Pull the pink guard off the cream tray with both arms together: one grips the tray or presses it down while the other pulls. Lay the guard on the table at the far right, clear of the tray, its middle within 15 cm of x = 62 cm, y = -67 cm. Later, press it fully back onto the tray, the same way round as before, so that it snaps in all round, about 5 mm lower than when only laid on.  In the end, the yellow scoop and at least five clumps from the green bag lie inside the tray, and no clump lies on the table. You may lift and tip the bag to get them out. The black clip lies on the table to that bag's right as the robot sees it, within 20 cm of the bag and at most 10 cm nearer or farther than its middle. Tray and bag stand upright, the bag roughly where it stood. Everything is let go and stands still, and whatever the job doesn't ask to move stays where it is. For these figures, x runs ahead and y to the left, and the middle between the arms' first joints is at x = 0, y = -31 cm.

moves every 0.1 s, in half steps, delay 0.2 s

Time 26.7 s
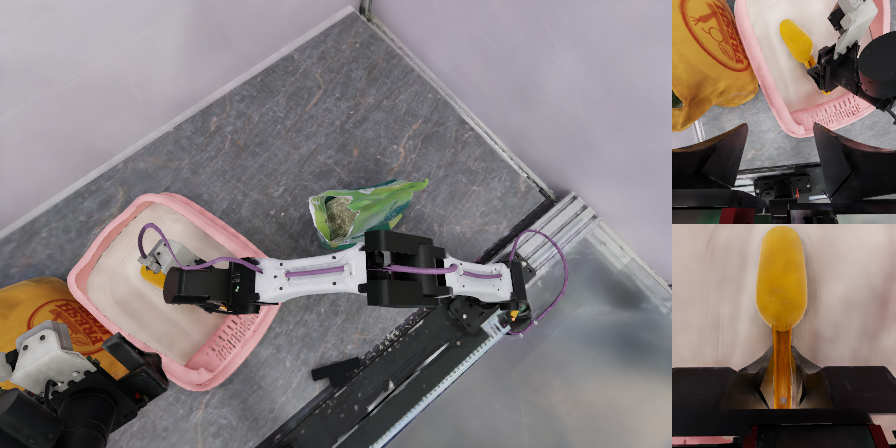C574 R427693269431570516541520589021 L422641236468578554584498554083

R504518504
R504518504
R504514502
R502508502
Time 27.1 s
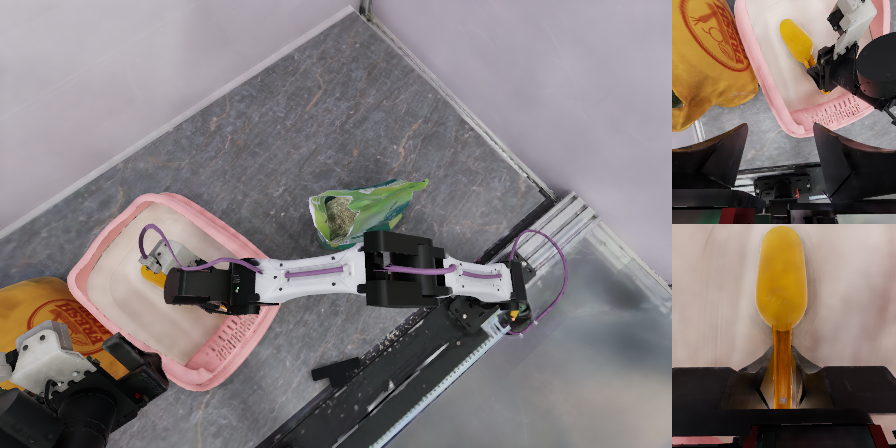C574 R427694269431570517542519589021 L422641236468578554584498554083

R502502500
hold
hold
hold
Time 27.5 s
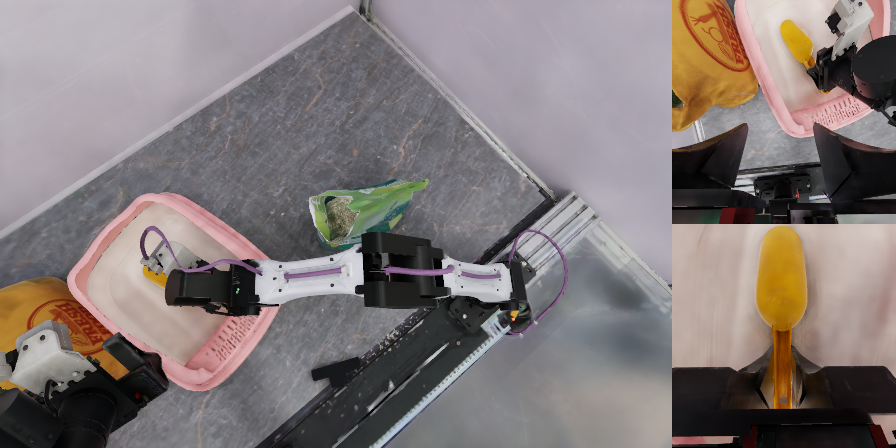C574 R427695269431570518543519589021 L422641236468578554584498554083

hold
R502502500498500500522
R502502500498500500522
R502502500498500500521
R504502500
R506504500
R506502500
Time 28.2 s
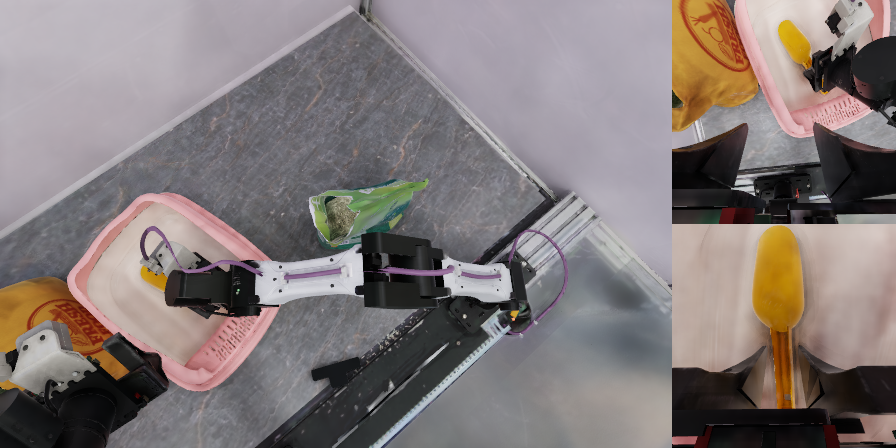C574 R426695269431570518542519588042 L422641236468578554584498554083

R506504500
R508488502
R508474504
R511446511502498496510
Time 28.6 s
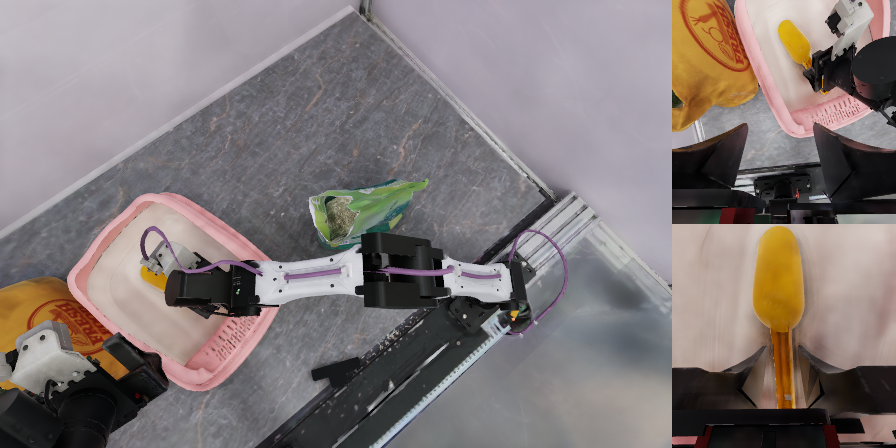C574 R426695269430569518542520588042 L422641236468578554584498554083

R513416517502500496510
R513404519504500498508
R502376528512504503500
R492348536521506511500
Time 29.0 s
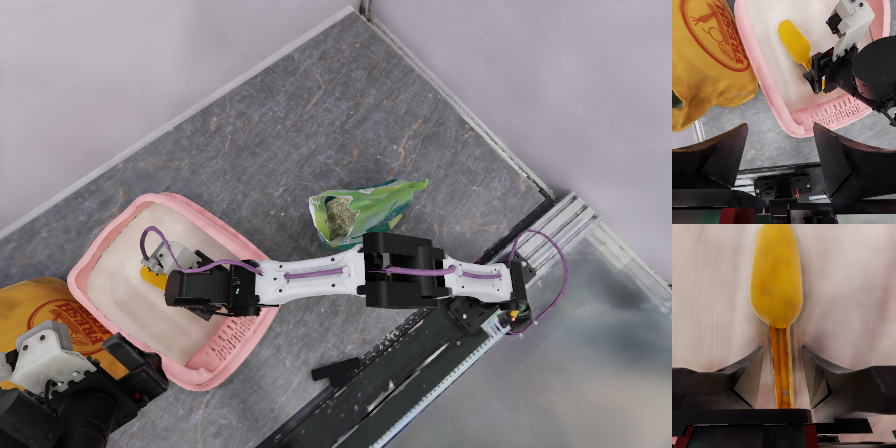C574 R429694269434573518543517589051 L422641236468578554584498554083

R482352535521506517500
R484348537525508520500
R488348539531510518500
R487338543539512516500
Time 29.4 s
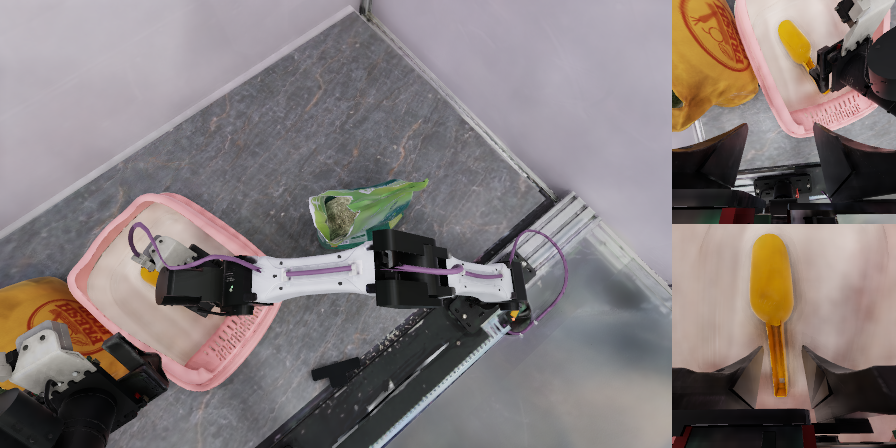C574 R429685272435572524545511588052 L422641236468578554584498554083

R488356537533510516500
R492366530531508516500
R500372532535510512500 L500506506498498498460
R501358542543514513500 L499514512494496496460
